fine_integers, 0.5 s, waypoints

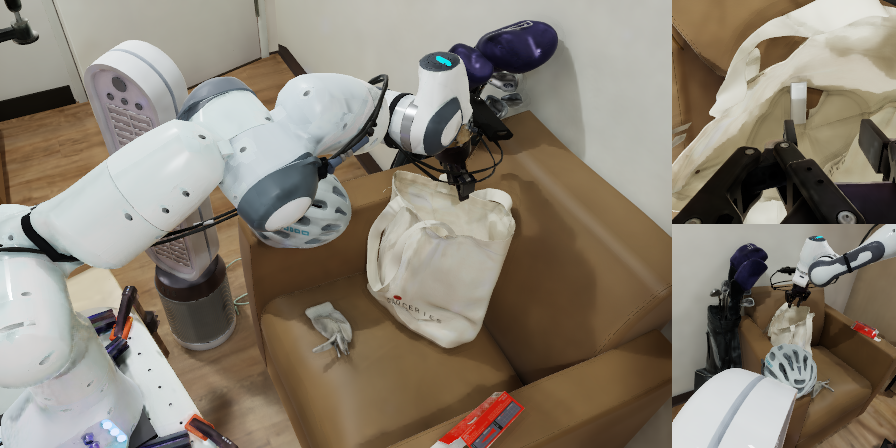R 820 1 157, 25 -8 -96, -32 -95 0, 50. Camera 35 -584 1050, 42 54 -73, 79 -61 0
82007,142,15656,30299,-5033,4140,5017

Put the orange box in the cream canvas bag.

80533,525,16256,30304,-5365,3976,5090
